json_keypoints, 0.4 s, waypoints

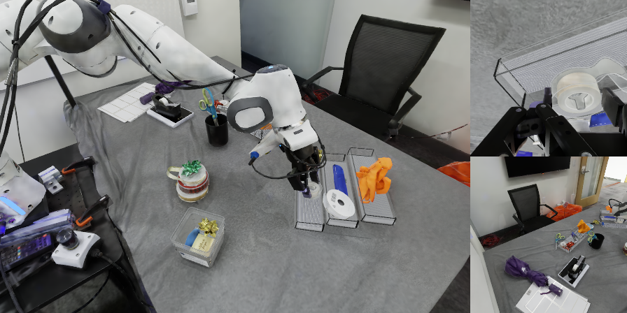R 680 -463 73, 13 -40 -91, 95 32 -1, 57. Camera 255 -730 624, 41 62 -67, 81 -58 -4
{"arm": {"points": [664.6, -414.5, 182.0, 643.8, -475.0, 73.5, 716.5, -450.4, 73.0]}}

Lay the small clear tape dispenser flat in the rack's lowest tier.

{"arm": {"points": [667.2, -417.8, 164.6, 666.1, -471.7, 55.8, 701.1, -460.2, 56.0]}}
